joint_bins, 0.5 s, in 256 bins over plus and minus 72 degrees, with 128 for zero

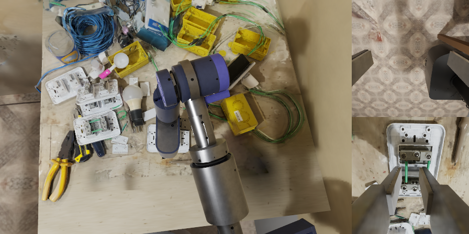R joints 139 -95 -88 -62 -3 110 108, 533 -161 52, -1 0 -100, -100 2 1, 20. L joints 57 82 -91 -108 -11 141 -18, 417 472 152, -1 2 -100, -2 -100 -2, 90. Camera 380 -169 748, 27 -2 -96, -2 -100 1

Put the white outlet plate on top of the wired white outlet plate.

113 135 146 108 149 129 117 177 128 128 128 128 128 128 128 253
